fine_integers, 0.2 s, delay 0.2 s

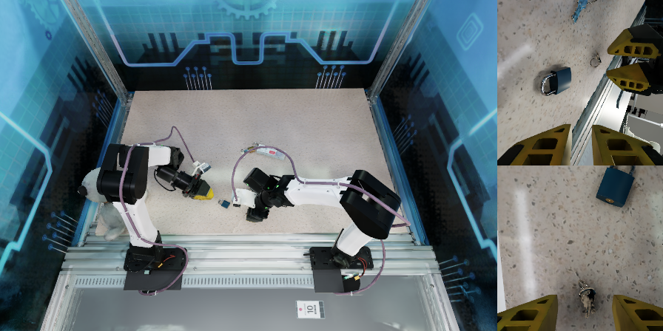R 159 -8 36, 5 43 -90, 99 -12 0, 35. L 204 135 60, -32 -82 -48, -16 -46 88, 13. Camera -190 -7 946, 51 0 -86, -1 -100 -1
15891,-780,3566,-20944,-18670,-4816,3470,20379,13531,5996,20509,-3651,-2429,1267

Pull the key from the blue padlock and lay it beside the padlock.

15824,-652,1509,-20835,-18768,-4503,3610,20372,13527,5984,20509,-3652,-2430,1178
